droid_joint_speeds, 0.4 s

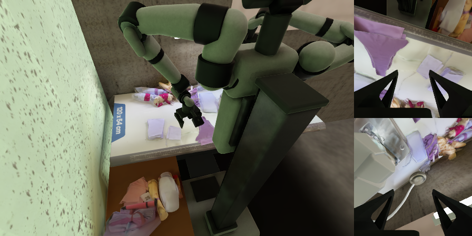R joints 45 106 99 -142 26 -1 -88, 355 -169 352, 28 3 -96, 63 75 21, 89. L joints -87 43 -131 -119 -34 5 -34, 178 141 83, -4 -2 -100, -22 98 -1, 72. Camera -414 352 741, 69 -18 -70, -25 -97 0

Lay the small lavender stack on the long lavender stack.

[0.00, 0.00, 0.00, 0.00, 0.00, 0.00, 0.00, 0.01, -0.07, 0.04, -0.02, 0.24, -0.87, -0.69, 0.24, 0.02]
